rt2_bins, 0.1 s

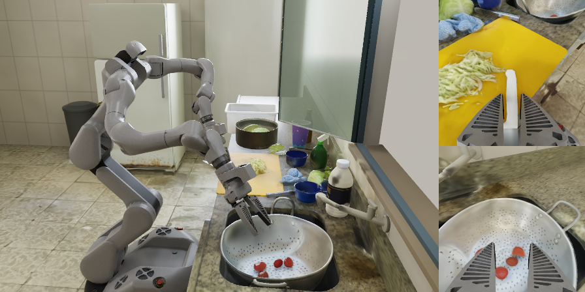R 621 -639 228, 57 -36 -74, -53 -85 0, 69. L 449 -59 183, 40 -41 -82, -71 -70 0, 35. Camera 604 -1763 920, -10 93 -34, 99 11 0

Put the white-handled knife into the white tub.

0 128 128 128 128 128 128 106 128 128 128 128 128 128 191
